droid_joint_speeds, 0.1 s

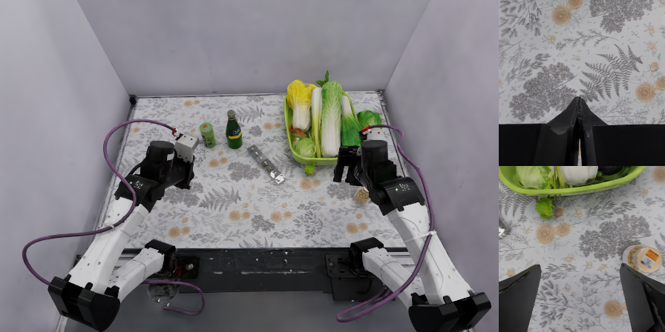R joints 15 46 51 -46 10 16, 233 -267 205, 77 1 -64, -6 -99 -8, 75. L joints -19 51 51 -42 4 4, 238 212 194, 69 -31 -66, -42 -91 0, 0. Camera -197 11 943, 52 3 -85, 0 -100 -3

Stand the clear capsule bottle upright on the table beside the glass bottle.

[-0.68, -0.26, -0.05, -0.31, -0.34, -0.33, 0.18, 0.00, 0.00, 0.00, 0.00, 0.00, 0.00, 1.00]
